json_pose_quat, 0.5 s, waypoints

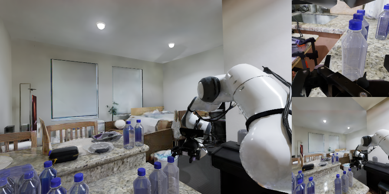R 412 -199 139, -16 97 -15, 99 16 0, 87. Camera 30 413 444, 71 -70 1, -70 -71 -2
{"arm": {"position": [0.412, -0.199, 0.139], "rotation": [0.497, -0.493, -0.579, -0.419], "gripper": 0.087}}

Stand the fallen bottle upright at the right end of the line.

{"arm": {"position": [0.415, -0.202, 0.139], "rotation": [0.499, -0.487, -0.580, -0.421], "gripper": 0.088}}
